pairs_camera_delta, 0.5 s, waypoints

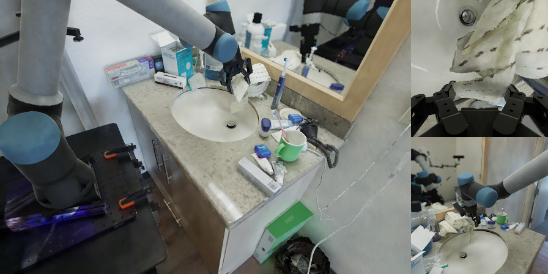R 134 -198 857, 33 80 50, 88 -45 14, 66. Camera 561, 1 -72 -70

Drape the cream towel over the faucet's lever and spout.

position x=-1 y=+6 z=+3 rotation rx=+3.1 ry=-0.4 rz=+0.5 grip=-40
